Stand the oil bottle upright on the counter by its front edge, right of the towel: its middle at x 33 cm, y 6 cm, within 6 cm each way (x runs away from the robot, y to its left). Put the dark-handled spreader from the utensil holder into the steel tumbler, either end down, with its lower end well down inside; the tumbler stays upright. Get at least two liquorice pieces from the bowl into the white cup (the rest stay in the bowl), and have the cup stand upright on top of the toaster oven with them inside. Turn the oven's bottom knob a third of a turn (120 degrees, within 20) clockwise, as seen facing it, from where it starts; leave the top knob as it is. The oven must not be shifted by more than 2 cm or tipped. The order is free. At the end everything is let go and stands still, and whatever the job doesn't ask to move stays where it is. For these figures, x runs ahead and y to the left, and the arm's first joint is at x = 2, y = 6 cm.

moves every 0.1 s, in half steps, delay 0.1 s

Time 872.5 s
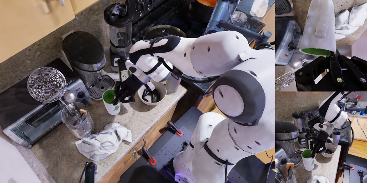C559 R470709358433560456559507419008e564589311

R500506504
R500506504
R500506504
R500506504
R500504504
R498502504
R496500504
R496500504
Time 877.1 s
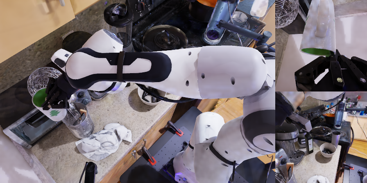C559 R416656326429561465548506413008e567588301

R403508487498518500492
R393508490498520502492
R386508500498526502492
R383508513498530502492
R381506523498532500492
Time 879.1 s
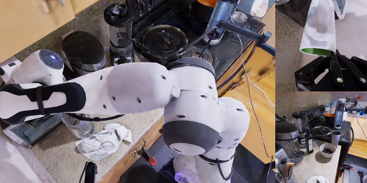C559 R371660331422561491516505401008e527595302

R488518503502508504492
R488512501500506504492
R490508501500506504492
R490504501500506504492
R492504500500506504492
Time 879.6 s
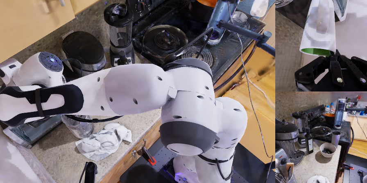C559 R370662331422562492515506401008e526596302

R492504500500506504492
R492504500500506504492
R492506500
R496504502
R498504504
R500504504
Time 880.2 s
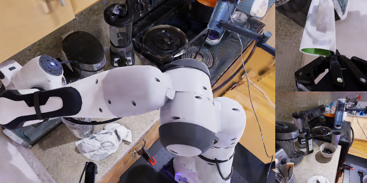C559 R369662331420560494512506401008e525596302

R500504504
hold
hold
hold
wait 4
R502504498500500500532
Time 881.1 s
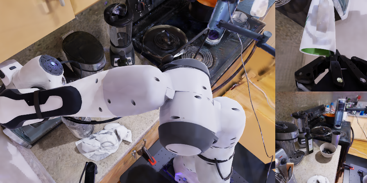C559 R369662332420560494512506401008e525596302

R502504498500500500532
R502504498500500500531
R502504498500500498521
R502504498500500498511
hold
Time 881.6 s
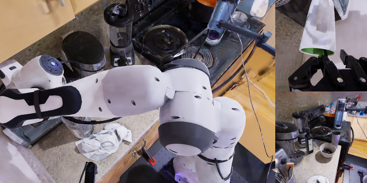C559 R369662332420560494512506401040e525596302

hold
hold
hold
hold
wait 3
R504494500498496504500
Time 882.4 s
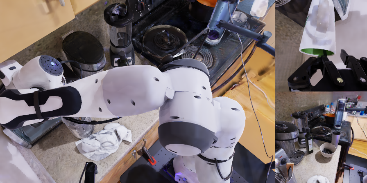C559 R369663332420560494512507401040e525596302

R508486500496492508500
R516468501493486514500
R524450503491480521500
R534444496481484517500
R541442490472490510500
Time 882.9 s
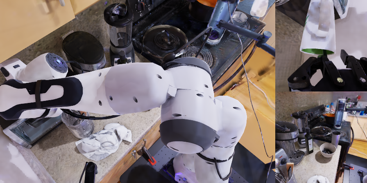C559 R370661332418556488516504401040e526596303

R549454481464498498500
R555466473459504488500
R567480474455510482500
R579490482455514480500
R594504497459518482494
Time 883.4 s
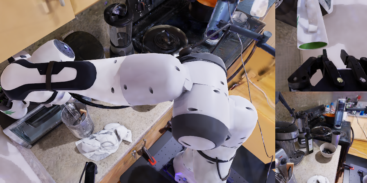C559 R376654330419555477514481403040e533593304

R607514510463520486494
R605516514469518490500
R609518516469520492495
R609516516470520494495
R611516516470522496500
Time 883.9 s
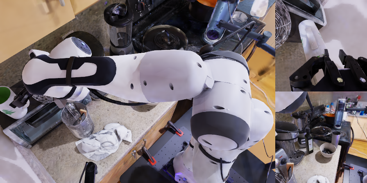C559 R391659333422558477498461408031e543590303

R611516516470522496495
R613514516468524496495
R611514516468524498500
R611514516470524498500
R609514516470524498500
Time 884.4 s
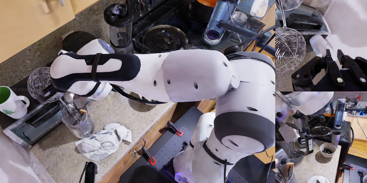C559 R408664338422559480482448417024e555588301

R607512516470524498500
R605512518468524500500
R605514518468524500500
R601514518470524500500
R592522525470526498500
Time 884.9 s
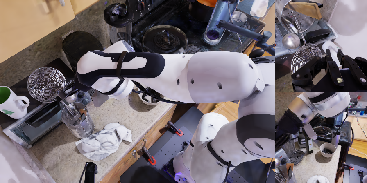C559 R425670344422560483466437430024e566588298

R582528530472528496500
R570530532474526495500
R558538539476526493500
R551546545476526493500
R545548550477526491500
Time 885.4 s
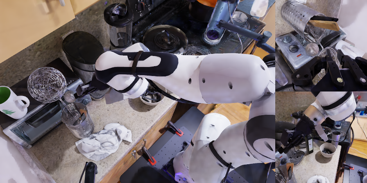C559 R438678351423563487452430447024e571588296

R541554556477528489500
R539558560477528489500
R535560560479528487500
R538562564479528487500
R536564566479528487500
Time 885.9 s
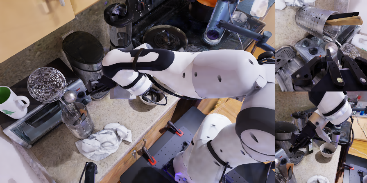C559 R446690360427567491439429466024e567588299

R536560566481528487500
R534560570481528487500
R532560572481530485500
R530558572483528485500
R524562569481532489500
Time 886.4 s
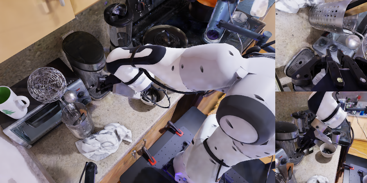C559 R454702370432573494428432487024e560588303

R520566563482536493500
R498560534484540505500
R476552509489544517500
R461542484495542524500
R456536472499538526500
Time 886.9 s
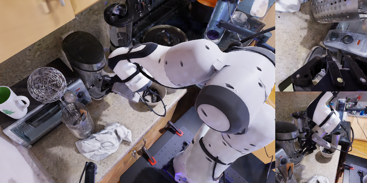C559 R456714375431572501428431512024e551589308

R465526474501530520500
R475520477503526516500
R481514485503522514500
R483510487505520512500
R485508487503516512500
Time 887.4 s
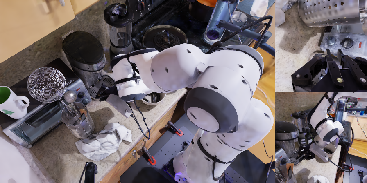C559 R449719370424563513441424526024e545590310

R485504489503514512500
R487502491503510510500
R488500493503510510500
R487500491503510510500
R485502489503512510500
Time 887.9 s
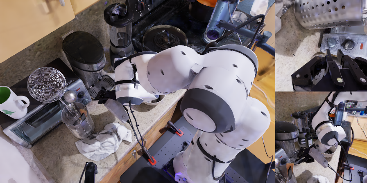C559 R447721368422560518446421530024e543591310

R489500491504508508500
R492498494504506506500
R494496498504504506500
R496494502504504506500
R496494502504502506500
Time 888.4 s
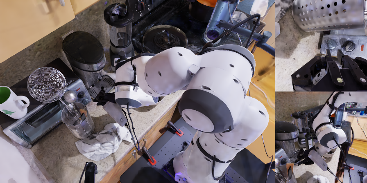C559 R446722366421558521449420532024e542591310

R498494502504502504500
R498494502
R500494502
R500496500
R500496500
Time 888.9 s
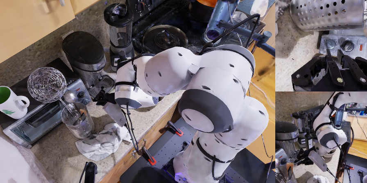C559 R445722366421557522450419531024e542591310

hold
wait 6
R492506498506502500500
R484514497512502495500
R466532494524502491500
R451546491529502486500
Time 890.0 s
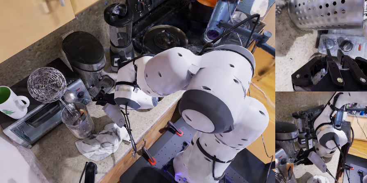C559 R444721366421555527451417527024e541591310

R454548493523500487500
R452554499519500487500
R454552509515500489500
R459546514514502491500
R461540520512504491500e378546389
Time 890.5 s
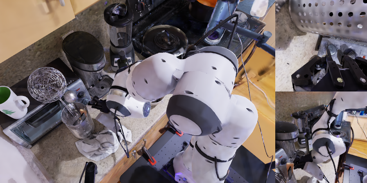C559 R439726364423555533447417517024e534593309

R461532522508504494500e388546392
R461522524508504496500e404544403
R461514528508502498500
R466512532508502498500
R476508535506502498500
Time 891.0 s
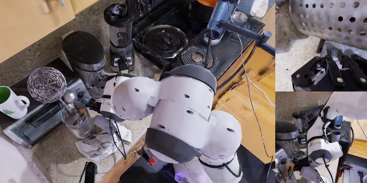C559 R435731364425556534445418516024e522598297

R482508535
R484508531e458528470
R485508525e460528468
R485510519
R485510513
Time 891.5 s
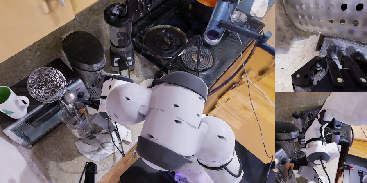C559 R434732368425556537446417516024e517600294

R485508511
R487504511
R487502511
R486500509
R488502507
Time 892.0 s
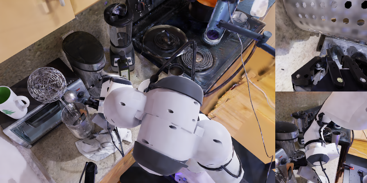C559 R433732369426556537446417515024e515602292

R492504504
R496504502
hold
hold
hold
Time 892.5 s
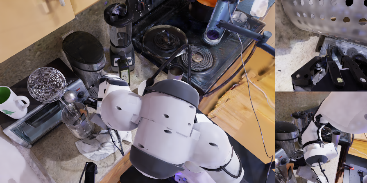C559 R432733369426556536445418514024e513603291

hold
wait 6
R498496504500500502476
R494494504500500502476
R494494504500500500480
R496498502500500500488
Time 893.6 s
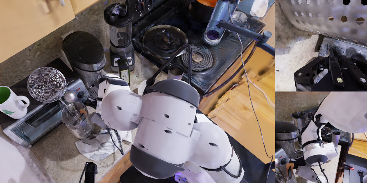C559 R431732370425556536445418514012e513603291

R496498502488506509488
R496498502477512515488
R496498502467516522490e503496518
R496498502461520526490e505496522
R496498502459522526490
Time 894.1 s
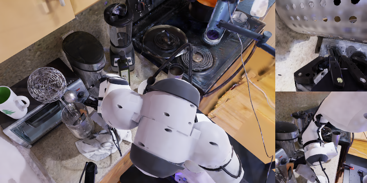C559 R431732369424555534451416524012e514603292

R496498502459524524490
R496498504461526524490
R498498504461526522490
R496498504463526522490
R496500504463528522490
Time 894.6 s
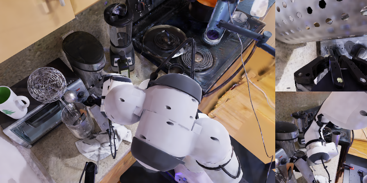C559 R431732369421553533467420550012e515602295

R496500504463528524490
R496500506463528524490
R496500506463528524490
R496500506463528524490
R496500506463526524490e497502512
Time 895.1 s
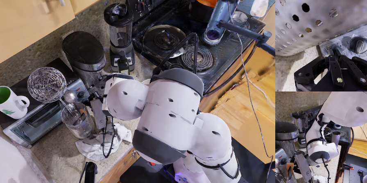C559 R431731370420551532484431570011e516601298

R496500506463526524490e497502512
R496500506463524524490
R496500506463524524490
R496500504461522522490
R498500504461522520490
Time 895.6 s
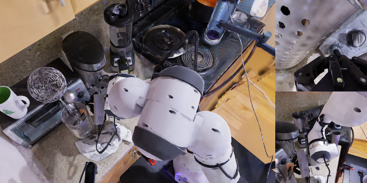C559 R431731370418548531503450586011e516601300

R498500504459522518490
R498502504459520516490
R498502504457520514490
R498502504457518512490
R498502502454520509490
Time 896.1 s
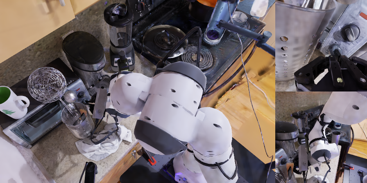C559 R431731370417548529516471594010e517600302

R498504502454520507490
R498504502454522505490
R496504502452524505490
R496504502450526505491
R494504502450528505491
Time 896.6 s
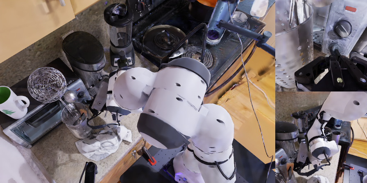C559 R432731370418551525529500596009e520599305

R494506502448530503491
R492506504446532503491
R492506504462524502492
R490506505476516501492
R490506505488510501492
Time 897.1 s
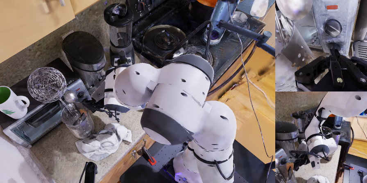C559 R433731370420555522543527586008e521598307

R490506505494506500492
R490506505
R490506505
R490506505
R490506505
R490506505
R490506505
R490506505
R490506505
R490506505
R492504502498502500514
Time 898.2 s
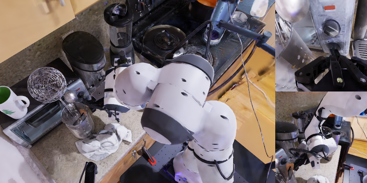C559 R433731370420556522544530585008e522598307

R496502502498502500510
R500498500500500500512
R506498494
R515492487
R525484483
